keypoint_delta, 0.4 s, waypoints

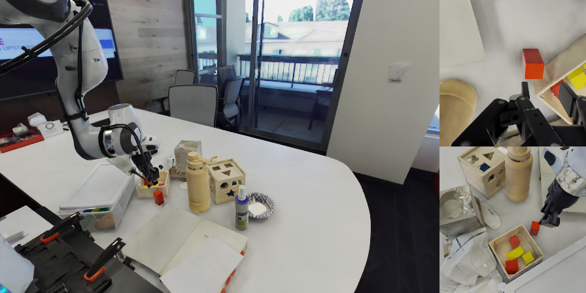R -296 526 741, 10 98 17, -77 -3 64, 41. Camera 658, -1 45 89, 100 2 0

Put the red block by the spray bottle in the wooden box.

R504514508503499503501501501
